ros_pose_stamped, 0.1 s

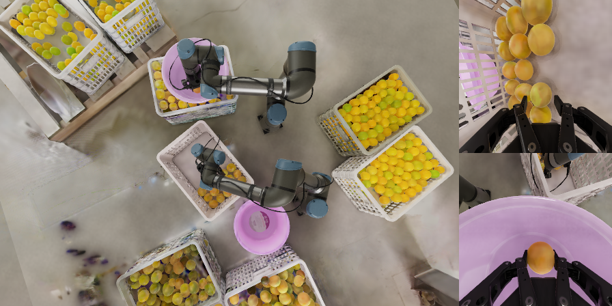R 393 -584 350, 6 16 -99, 100 0 6, 53. L 448 -106 65, -22 53 -82, 22 -79 -57, 62. Camera 403 -102 1473, -4 -7 -100, -93 37 1
right_pose: {position: {x: 0.3925, y: -0.5838, z: 0.3500}, orientation: {x: -0.704, y: -0.705, z: -0.076, w: 0.037}}
right_gripper: {position: 0.0531}
left_pose: {position: {x: 0.4480, y: -0.1064, z: 0.0653}, orientation: {x: -0.944, y: -0.139, z: 0.075, w: 0.291}}
left_gripper: {position: 0.0621}

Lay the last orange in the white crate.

right_pose: {position: {x: 0.3925, y: -0.5838, z: 0.3500}, orientation: {x: -0.704, y: -0.705, z: -0.076, w: 0.038}}
right_gripper: {position: 0.0133}
left_pose: {position: {x: 0.4484, y: -0.1048, z: 0.0681}, orientation: {x: -0.944, y: -0.139, z: 0.075, w: 0.290}}
left_gripper: {position: 0.0618}
